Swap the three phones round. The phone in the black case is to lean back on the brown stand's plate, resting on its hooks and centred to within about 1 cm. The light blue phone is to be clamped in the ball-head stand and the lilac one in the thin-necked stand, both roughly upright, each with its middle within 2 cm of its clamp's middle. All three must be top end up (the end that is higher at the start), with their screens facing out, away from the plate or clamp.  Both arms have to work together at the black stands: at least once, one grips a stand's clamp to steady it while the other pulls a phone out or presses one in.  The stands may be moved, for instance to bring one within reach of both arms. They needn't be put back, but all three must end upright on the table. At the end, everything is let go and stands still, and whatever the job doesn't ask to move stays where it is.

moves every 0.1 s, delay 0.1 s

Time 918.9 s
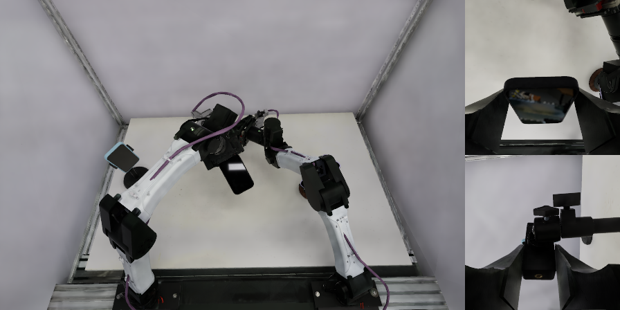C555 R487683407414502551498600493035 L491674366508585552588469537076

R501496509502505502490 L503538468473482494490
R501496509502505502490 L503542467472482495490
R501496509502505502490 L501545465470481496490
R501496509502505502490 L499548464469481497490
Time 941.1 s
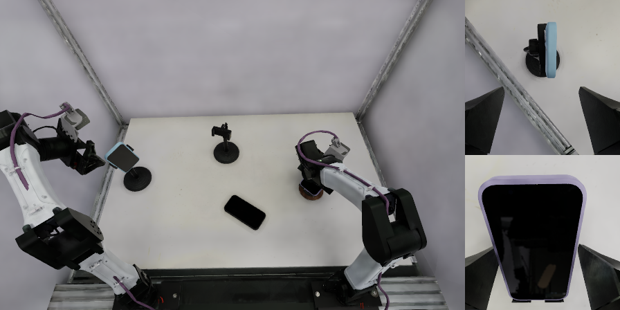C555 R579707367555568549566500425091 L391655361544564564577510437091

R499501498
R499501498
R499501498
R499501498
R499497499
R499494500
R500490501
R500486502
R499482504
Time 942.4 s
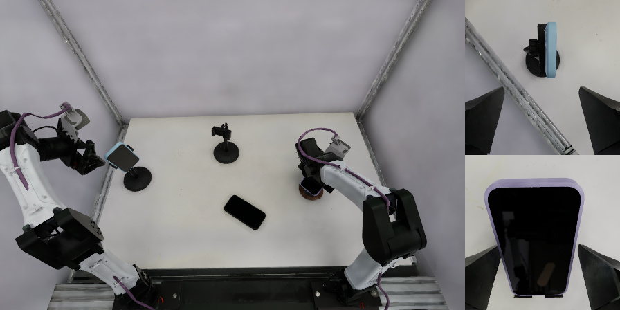C555 R579705367555569548566499425091 L391655361544564564577510437091

R500488503
R500488504
R500488505
R500488505
R500488505
R500488505
R500488505
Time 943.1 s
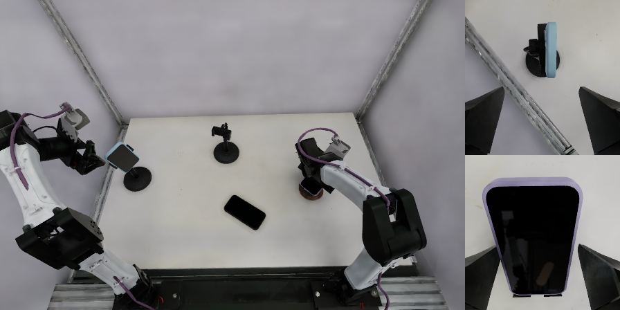C555 R579705367555569547566499425091 L391655361544564564577510437091

R500488504
R500491502
R501495500
R501496500
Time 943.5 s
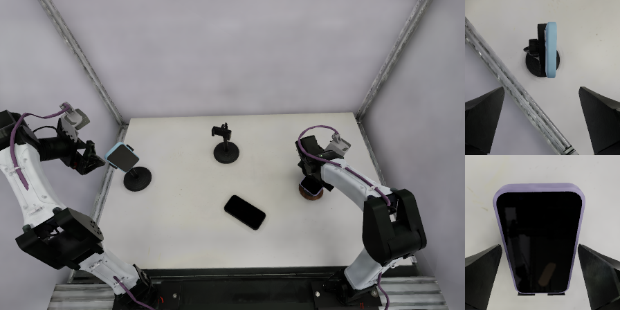C555 R578703368554569548566500425091 L391655361544564564577510437091

R501496500
R500496500
R500496500
R501496500
R501495500
R501496500
R500496500
R501496501
R501496500
R501495501
R500495501
R500495500501499500460
R501496500501499500460
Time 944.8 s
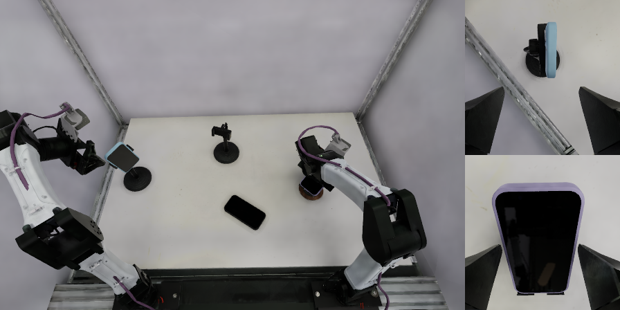C555 R578703368554569548566499425081 L391655361544564564577510437091

R501496500501500500460
R501495500502500500460
R500495500502499500460
R501496500501500500460
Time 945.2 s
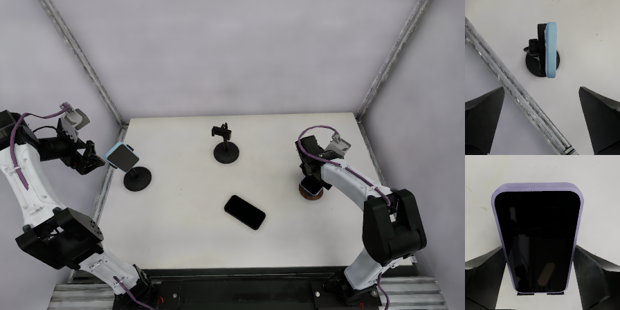C555 R578703368554569548566499425076 L391655361544564564577510437091

R503485501
R505475503
R504465503501498501490
R503458505502496501490
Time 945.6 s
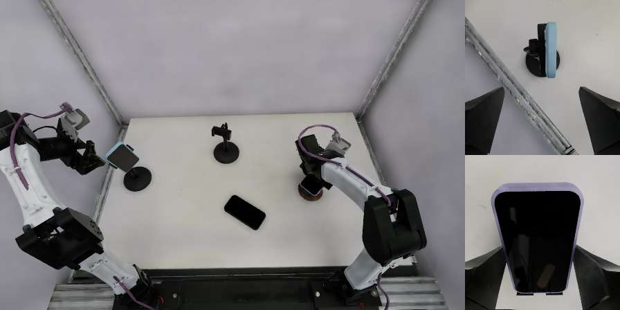C555 R578700368553570547567499426076 L391655361544564564577510437091

R490467496500489499490
R477478488497483498490
R478488487496484497490
R470496484495481497490
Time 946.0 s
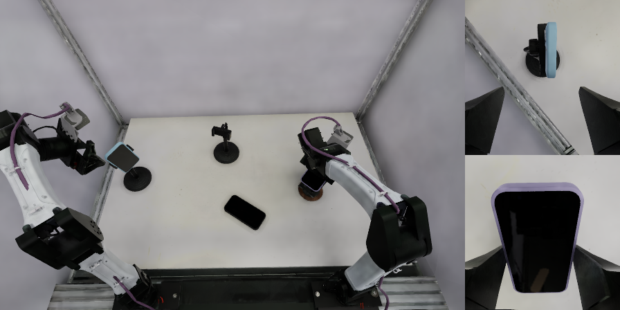C555 R573693367548571552574499433076 L391655361544564564577510437091

R469503482494479497490
R476504483495483497490
R472503482495481497490
R469502483496480497490
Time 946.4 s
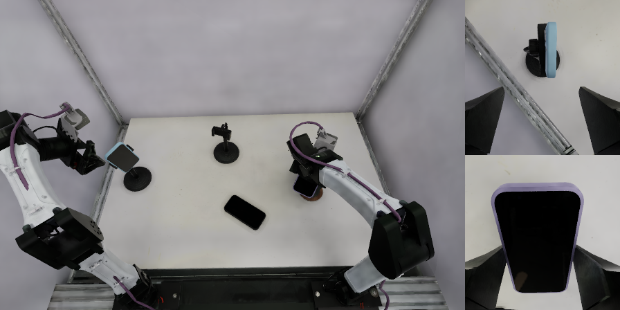C555 R565694363540573554584494446076 L391655361544564564577510437091

R476502485497483497490
R471503483496481497490
R469503483496480497490
R475502487497483498490
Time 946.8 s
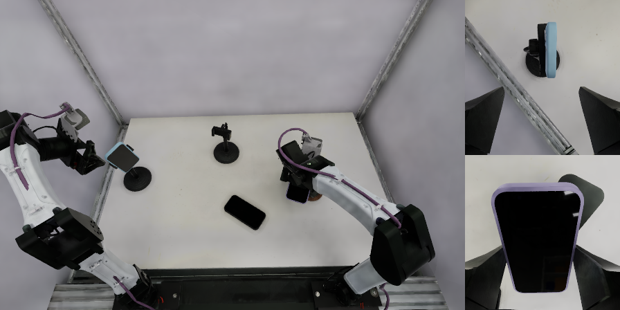C555 R555696358531576557592490463076 L391655361544564564577510437091

R471504484496481498490
R470504482495479498490
R476503485496483498490
R471504483496480497490
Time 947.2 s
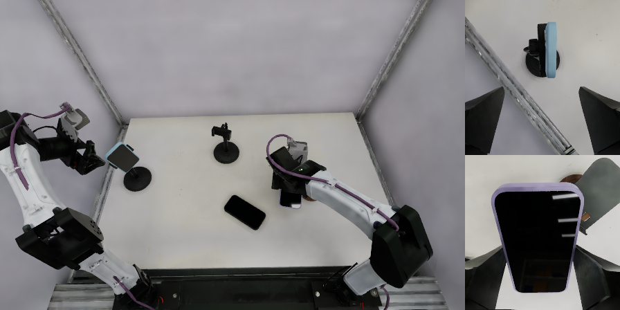C555 R546697353522578558597488479076 L391655361544564564577510437091

R469506482495479497490
R476505485496483497490
R471507483495481497490
R469508483494479497490
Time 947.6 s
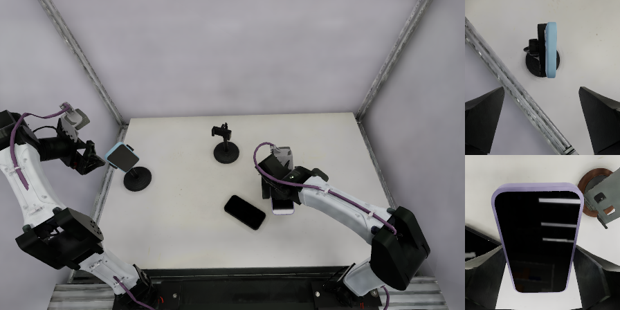C555 R537698348513581558599486498076 L391655361544564564577510437091

R475508487495483497490
R468509486495480497490
R465508486495479497490
R470504491496482498490
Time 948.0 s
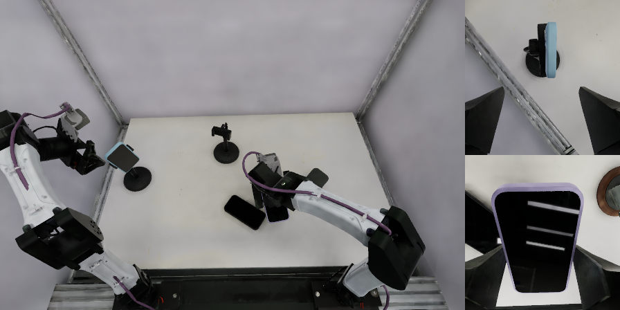C555 R529700342505584554598484515076 L391655361544564564577510437091

R464503489496480499490
R463504488495479499490
R469503490496482499490
R465505487495480498490
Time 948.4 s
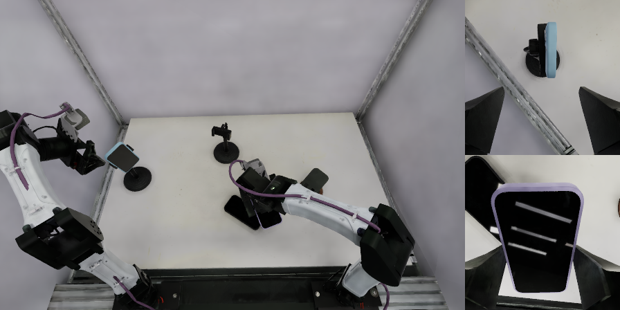C555 R520702338497586550593484533076 L391655361544564564577510437091

R462506485495478498490
R469504490496482499490
R464505487496480499490
R463505485495478499490
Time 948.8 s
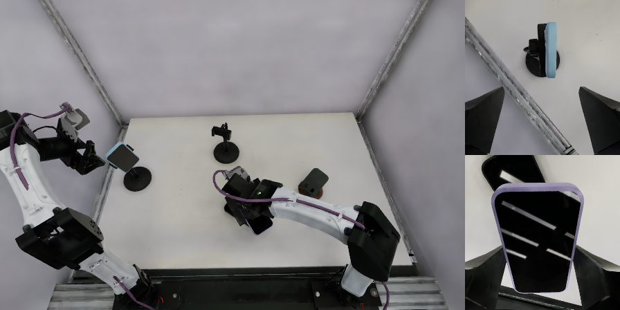C555 R510704332490589544585485550076 L391655361544564564577510437091

R468503489496482499490
R464505486495479499490
R463506483494478498490
R470505487496481499490
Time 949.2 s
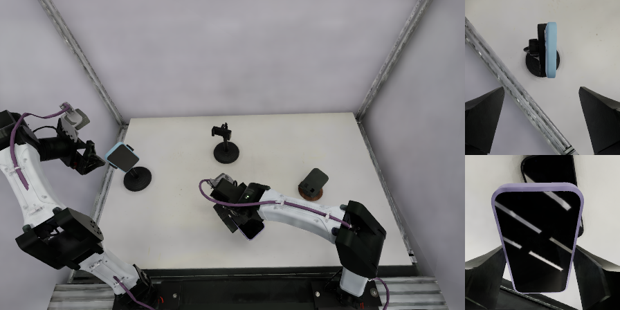C555 R501705328484591538575486565076 L391655361544564564577510437091

R465506484495479499490
R464506482494477499490
R469504488495481499490
R465505484495479500490
